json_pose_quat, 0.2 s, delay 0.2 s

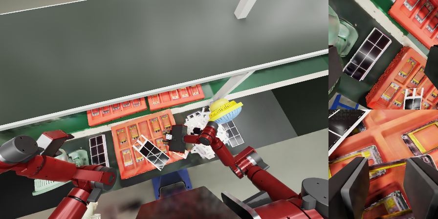R 348 -37 93, 27 61 -74, 91 -41 0, 31. L 419 430 299, 27 1 -96, 64 -75 17, 78. Camera 275 -8 904, 30 -8 -95, -25 -97 0
{"right": {"position": [0.348, -0.037, 0.093], "rotation": [0.196, -0.783, -0.508, -0.300], "gripper": 0.031}, "left": {"position": [0.419, 0.430, 0.299], "rotation": [0.041, 0.927, 0.349, 0.131], "gripper": 0.078}}

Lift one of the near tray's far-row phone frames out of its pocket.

{"right": {"position": [0.348, -0.037, 0.077], "rotation": [0.197, -0.781, -0.510, -0.300], "gripper": 0.038}}
